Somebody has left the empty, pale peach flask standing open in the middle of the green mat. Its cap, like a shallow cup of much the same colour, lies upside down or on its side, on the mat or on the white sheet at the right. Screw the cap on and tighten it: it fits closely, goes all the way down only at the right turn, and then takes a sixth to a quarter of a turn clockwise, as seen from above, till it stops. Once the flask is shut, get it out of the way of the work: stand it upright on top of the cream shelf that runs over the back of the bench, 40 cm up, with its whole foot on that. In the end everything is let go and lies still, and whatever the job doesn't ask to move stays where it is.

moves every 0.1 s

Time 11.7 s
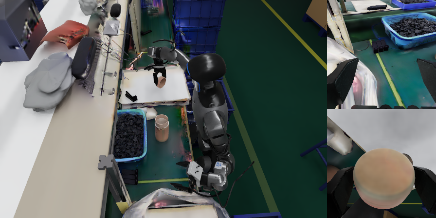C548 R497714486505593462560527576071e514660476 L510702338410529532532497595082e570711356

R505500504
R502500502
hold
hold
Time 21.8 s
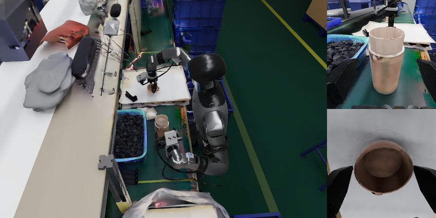C548 R484727488498600500478499598080e518658479 L502707394472511595596500528082e560712350

R499509499
R499507499
R500504500
hold
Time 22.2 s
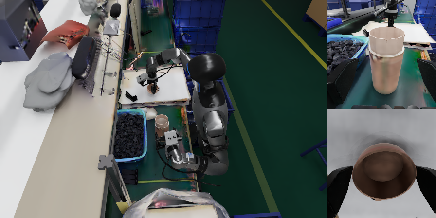C548 R484729488497600500478499598080e517659478 L502707394472511595596500528082e560712350

R500501499499500501460
R501501499499500501460
R501501499499500500460
R501501499500501500460
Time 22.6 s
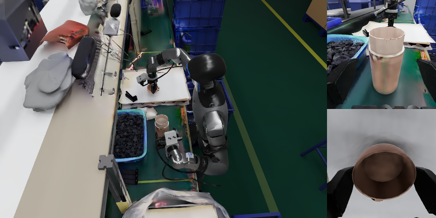C548 R483729488496600500478499597070e518659479 L502707394472511595596500528082e560712350

R501501500500501500460
hold
hold
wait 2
R498481495499498501490
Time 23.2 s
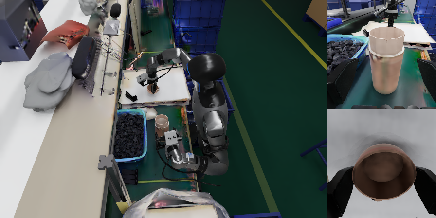C548 R484728488496600500478500598070e518659479 L502707394472511595596500528082e560712350

R496462490499497502490
R495456481497493505490
R497463474496489507490
R499471466494486510490
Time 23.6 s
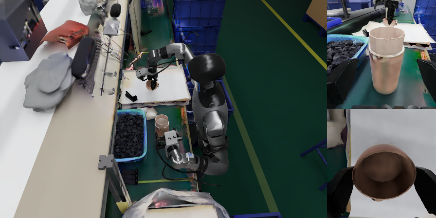C548 R483715481490599494471503596070e523653480 L502707394472511595596500528082e560712350

R497473460493484512490
R496476454491483513490
R496478454491483514490
R496484466493487511490
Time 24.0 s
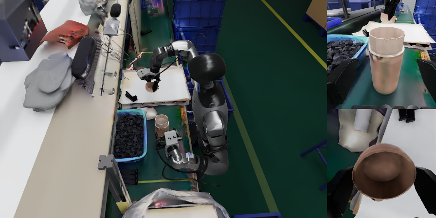C548 R483709470480597484456506590070e529651482 L502707394472511595596500528082e560712350

R496483466493487511490
R495480463493486513490
R496482468494488511490
R497482467494487511490
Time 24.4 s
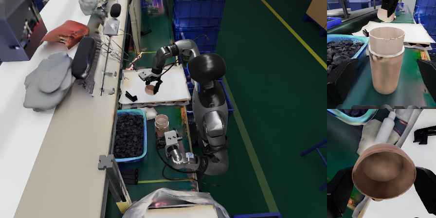C548 R483704458472592472442507581070e533650483 L502707394472511595596500528082e560712350

R496481464493486512490
R497483469493488511490
R497482467493488512490
R497479464492487513490
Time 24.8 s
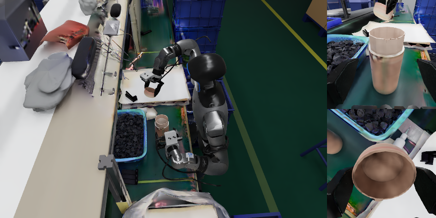C548 R483699448466586461431505572070e534650483 L502707394472511595596500528082e560712350

R497482469493489511490
R498482471493488512490
R499480469492487515490
R500479466490486518490
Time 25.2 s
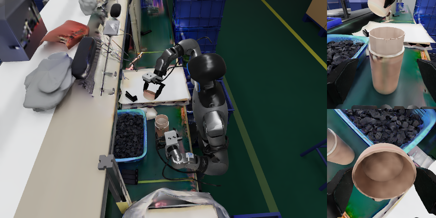C548 R483694438461576448421501561070e536649484 L502707394472511595596500528082e560712350

R501479467490486519490
R502481472490486520490
R503481475490487520490
R504482476489487520490
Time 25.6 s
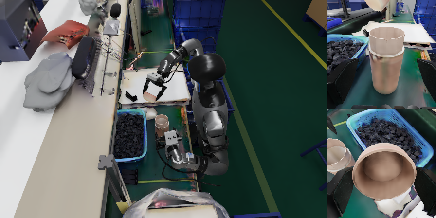C548 R483688429454559434414490550070e540650484 L502707394472511595596500528082e560712350

R505483476489487520490
R506483477489487521490
R506483477489488521490
R506482478489488520490
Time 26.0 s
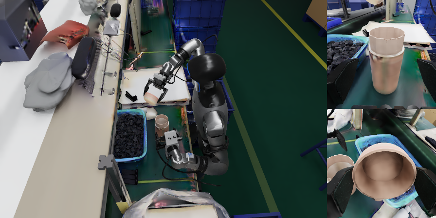C548 R485683421453539421412476540070e540650484 L502707394472511595596500528082e560712350

R507483478489488520490
R507483478489488520490
R507483479489488520490
R507483480489488520490
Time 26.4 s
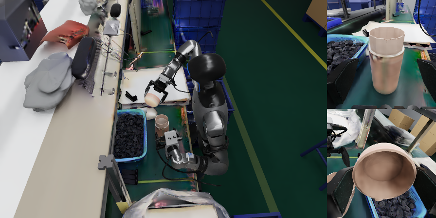C548 R487678414458518411414461532070e535652484 L502707394472511595596500528082e560712350

R507483480489488520490
R507484482490489518490
R507485483490490517490
R506487487492492514490
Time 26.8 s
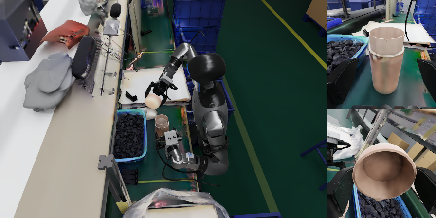C548 R489674408468500405419448527070e528655483 L502707394472511595596500528082e560712350

R505488489494494512490
R503491494496497508490e495508500
R503495497498498504490e499506501
R502495498499499503490
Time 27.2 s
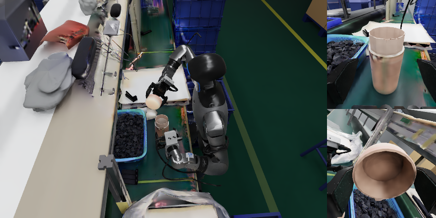C548 R489673406470495405422444528070e526658483 L502707394472511595596500528082e560712350

R502493497499498503490
R501496498
R502496498
R502497498
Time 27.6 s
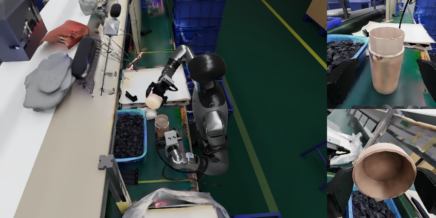C548 R489671406471494404423443527070e526658483 L502707394472511595596500528082e560712350

R501498499
hold
hold
hold
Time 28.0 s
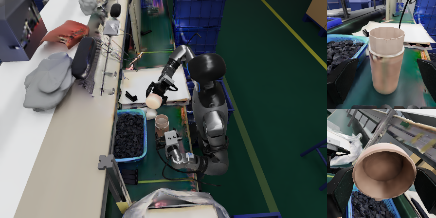C548 R489671406472493404423443527070e526658483 L502707394472511595596500528082e559712350

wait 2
L498499500501500499500e497500499
L493496500504501496500e490502499
L487491500510504492500e478503500
L482484501515508488500e468503500
L480477502520511486500e460501501
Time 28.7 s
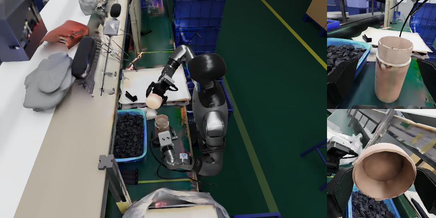C548 R489671406472493404423442527070e526658483 L496702394477501597597490523082e551712350

L480470502522514484500e456498502
L481463502524517483500e455494503
L484457501524519484500e455490504
L489455500523520486500e459487505
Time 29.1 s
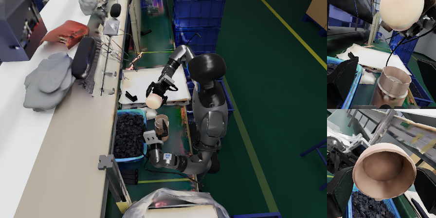C548 R489671406472493404423442527070e526658483 L490691395492480598596472502082e536711351

L493457498520519488500e465486505
L496464497516516490500e473487504
L498475498511512494500e482491503
L500487499506507497500e491495501
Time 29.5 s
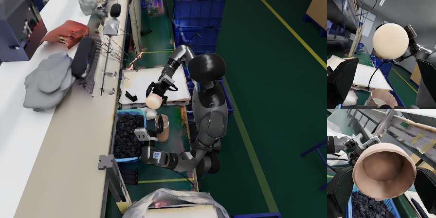C548 R489671406472493404423442527070e526658483 L487678394506461592590463478082e526707352

L501493500503503499500
L501496500
L500496500
L500496500
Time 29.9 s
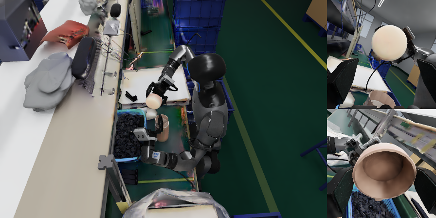C548 R489671406472493404423442527070e526658483 L488678394507460591589462476082e526706352

L500496500
L500497500
L500498500
hold
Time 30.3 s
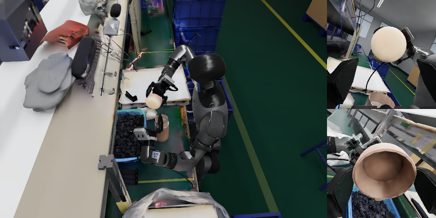C548 R489671406472493404423442527070e526658483 L488677394508459591589462475082e526706352

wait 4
R500502497 L501498503
R499503495 L502497505
R499504494 L502496507
R498504494 L502495506
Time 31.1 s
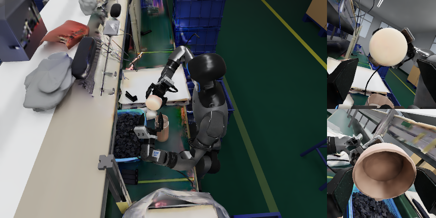C548 R489672404472493404422443527070e524659482 L488676396508459591589462475082e525706353

R499503494 L502496506
R499502495 L502496505
R499502496 L502496504e501499497
R500502495 L501497504e500498497
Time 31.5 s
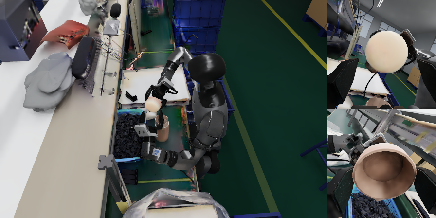C548 R489673402472493404422443527070e523660482 L488675398508460591589462476082e525707353

R500502495 L502497505
R500502495 L501498505
R500502496 L501498505
R500502496 L501498505
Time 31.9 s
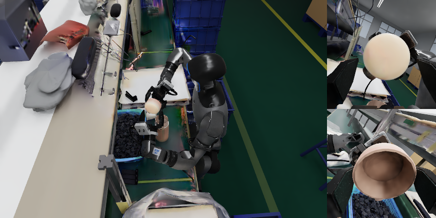C548 R488674401472493404422443527070e521661481 L488674399508459591589463476082e525706353

R500501496 L502497505
R500502496 L502497505
R500502496 L501498505
R500501495 L501498505
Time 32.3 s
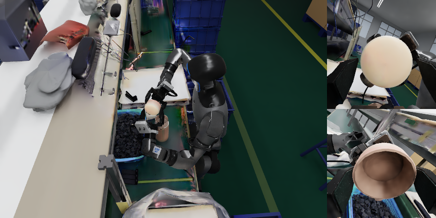C548 R488674399472493404422443527070e520661480 L489674400508459591589463476082e525707354

R500501496 L501498504
R500500498 L501498503
hold
L501500501500500500460
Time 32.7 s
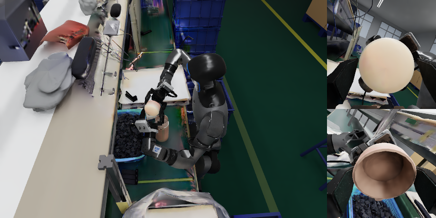C548 R488675399472493404422443527070e519662480 L489673401507460591590462476076e524707355

L501500500500500500460
L502499500501501501460
L502499500501501501460
L501500500501501500460
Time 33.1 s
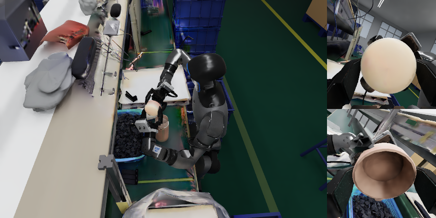C548 R489674399472493404423443527070e519662480 L489673401507460591590463476070e524707355

hold
hold
hold
hold
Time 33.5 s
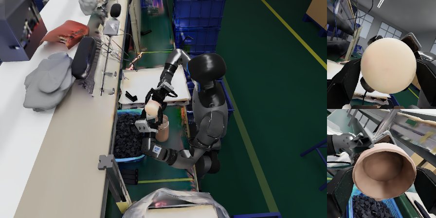C548 R489674399472493404423442527070e519662480 L489673401507459591590463476070e525707355

R500501500500500500514
R500501500500500500512
R499500500500500500510
L497501500
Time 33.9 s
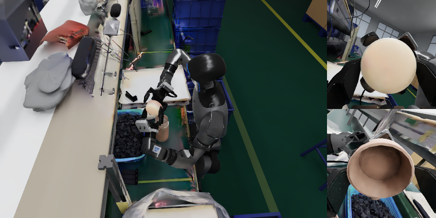C548 R488675399471493405423442527081e519662480 L490673401510458590589463473070e524707355

L497501500
R502499499 L498500500
hold
R504501511
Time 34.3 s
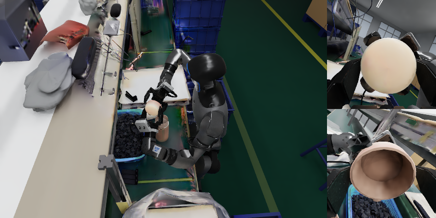C548 R488674399472493404423442527081e520661480 L489673402508459591589463475070e524707355

R506502520
R507503523
R508504518
R507504516
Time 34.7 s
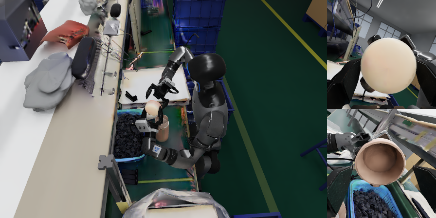C548 R490674406472492404423442527081e525660483 L489673401508459591589463475070e524707355

R505504514
R503504510
R503504508
R502504508
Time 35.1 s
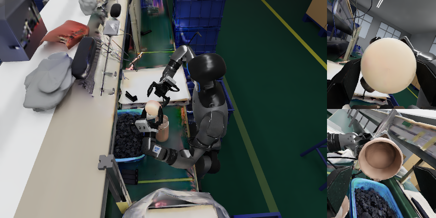C548 R492674409473492404423442527081e527659484 L489673401508459591589463475070e524707355

R502504509
R502505507
R502505508
R502505508
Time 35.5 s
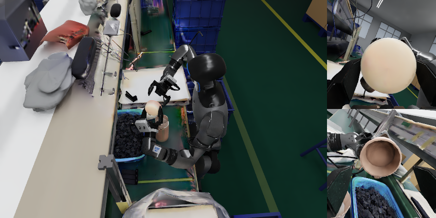C548 R492674411473492404423442527081e529658484 L489673401508459591589463475070e524707355

R501504507
R500504504
R500505502
R499505502
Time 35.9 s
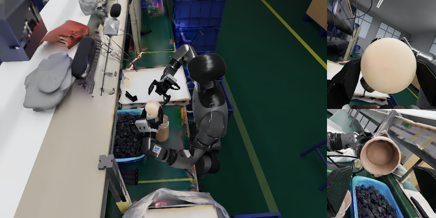C548 R493674412473492404424441526081e530658484 L489673401508459591589463475070e524707355

R500504502
R500504502
R500503501
R500502500
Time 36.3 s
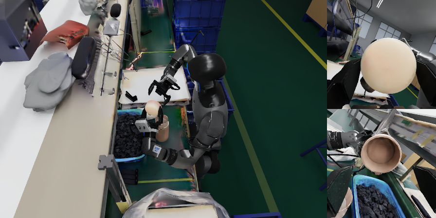C548 R492675412472493404423442527081e530658484 L489673401508459591589463475070e524707355

hold
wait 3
R500510502500500494500e499503500
R502534508499500480500e496511500
R509562515497501464500e493522501
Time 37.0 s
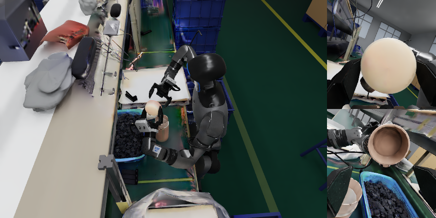C548 R494683414472497404415455527081e529661485 L489673401508459591589463475070e524707355

R519577520495502455500e493530500
R528573520496502457500e497530500
R525552516497501469500e500522500
R514525509499501485500e501510500
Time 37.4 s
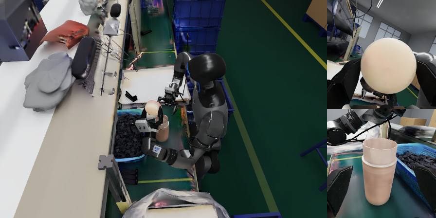C548 R502706419470506405405498530081e528670485 L489673401508459591589463475070e524707355

R504507504500500495500
R501501502
hold
hold
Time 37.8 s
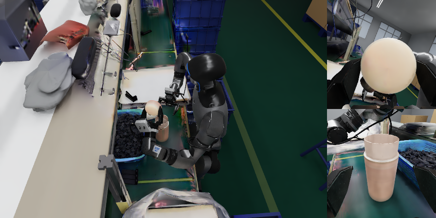C548 R503707420470507405405501530081e528670485 L489673401508459591589463475070e524707355

hold
hold
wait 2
L502501503498501502490e498498499
L507501511492505505490e493494499
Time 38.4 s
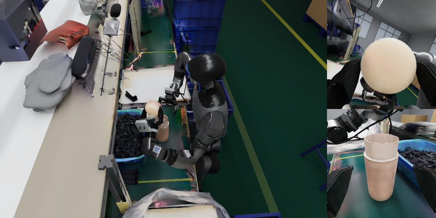C548 R503707420470507405405501530081e528670485 L489673402509460591590463475070e524706355

L515504522484510509490e486488498
L521510530475514513490e480481498
L525518532467516516490e477475497
L526525530462515519490e475469497
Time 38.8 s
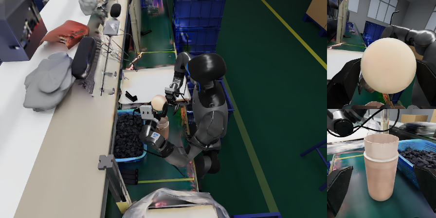C548 R503707420470507405405501530081e528670485 L497675411530492595591472469070e517699354

L523533522458513521490e476465497
L517538512456510523490e479461497
L508538501456506524490e482459498
L500536492458502523490e486460498
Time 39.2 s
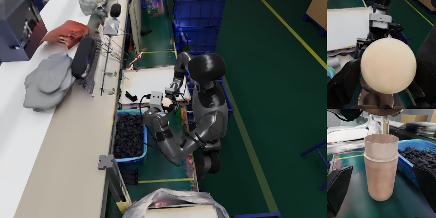C548 R503707420470507405405501530081e528670485 L503685415536549580593483469070e509685352

L492529484462498523490e490462499
L487523480467496521490e494465499
L485516480474495518490e497471499
L485509483481494514490e499478499
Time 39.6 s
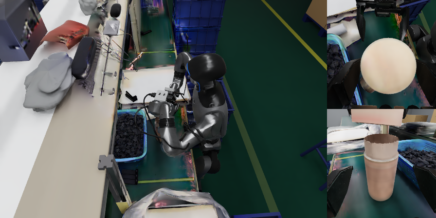C548 R503707420470507405405501530081e528670485 L501693409519582554596495474070e507673352

L489505489489495510490e500487500
L491501495495496506490e500494500
L493499498499497503490
L493497500501497502490
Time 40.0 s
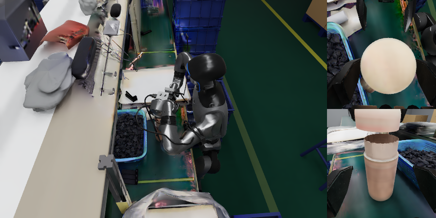C548 R503707420470507405405501530081e528670485 L500694407513587547597498476070e507670351

L493497501501498502490
L494497501
L494497501501498502490
L495497501
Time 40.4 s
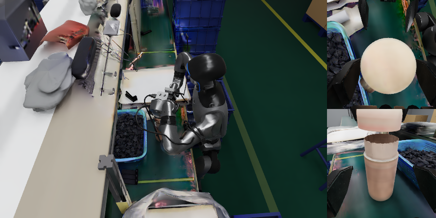C548 R503707420470507405405501530081e528670485 L499694406512587548597499477070e507670351

L496497501
L498498501
hold
hold
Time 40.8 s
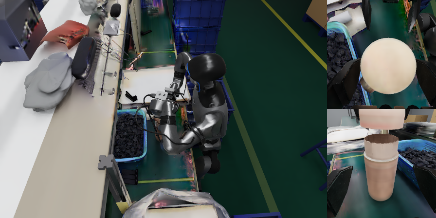C548 R503707420470507405405501530081e528670485 L499694407511587548597500478070e507670352

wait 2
R501505496500504500500 L500503498506499498490
R502510493500507500500 L499507495511499496490
R504510491501506500500 L499506495512499497490
R503509490501507501500 L499503497512500498490
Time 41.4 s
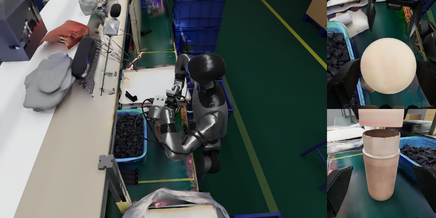C548 R503710418463508407407502537081e528673484 L498696405513581558598498480070e510676347

R502510489501509501500 L500502497513501497490e515514484
R503510489501507500500 L500503497513501497490e515511484
R501509489501508501500 L501501500508501498490
R500510488501509500500 L504500505504502499490
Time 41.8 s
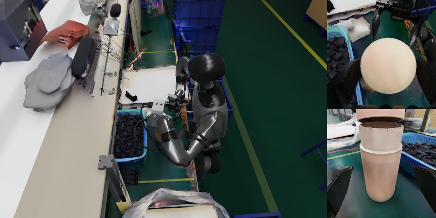C548 R503713415453509412412501547081e528678484 L497697404515573567598499480070e514680343

R501508490501507500500 L503500504
R498507491501507501500 L504501504
R498506491501508501500 L504501504
R499506489501507500500 L505501504
